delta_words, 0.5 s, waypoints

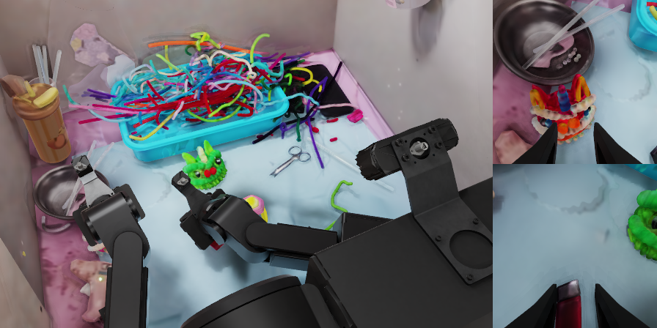R -102 905 604, -45 73 51, 67 -11 74, 33. L -249 820 561, -29 75 59, 84 -10 53, 30. Camera 929, 0 77 63, 100 0 0

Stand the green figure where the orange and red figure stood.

R right 8 up 45 away 50 tipnear 1 cw 6 tipleft 3 open 1 L left 7 down 11 away 8 tipnear 3 ccw 8 tipleft 2 open 1
